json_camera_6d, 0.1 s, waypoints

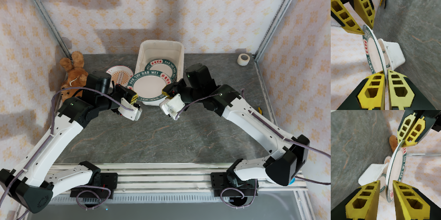R 4 -55 777, -72 -3 69, -44 -76 -49, 24. L -117 -50 777, 60 -16 78, -34 83 44, 5. Camera 946, 0 -50 -87
{"right": {"position": [0.004, -0.055, 0.777], "rotation": [-0.537, 0.653, -0.535, -0.437, -0.757, -0.485], "gripper": 0.024}, "left": {"position": [-0.117, -0.050, 0.777], "rotation": [0.722, 0.529, -0.447, -0.340, 0.833, 0.437], "gripper": 0.005}}

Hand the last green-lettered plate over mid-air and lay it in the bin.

{"right": {"position": [0.002, -0.056, 0.791], "rotation": [-0.562, 0.640, -0.524, -0.434, -0.768, -0.471], "gripper": 0.007}, "left": {"position": [-0.118, -0.049, 0.776], "rotation": [0.725, 0.529, -0.442, -0.343, 0.833, 0.434], "gripper": 0.000}}
